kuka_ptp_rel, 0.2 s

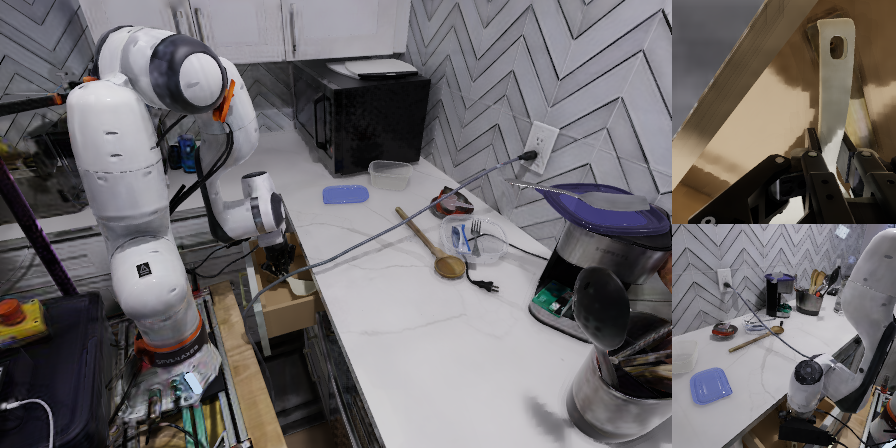R joints 7 6 22 -161 -47 163 135, 295 187 -142, 9 -13 -99, 86 50 1, 17. Camera 112 -558 582, 36 74 -57, 90 -44 -1

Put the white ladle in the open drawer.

PTP_REL {A1 -0.61, A2 1.48, A3 -0.85, A4 0.33, A5 -0.86, A6 1.48, A7 -1.24}
GRIP(0.3)
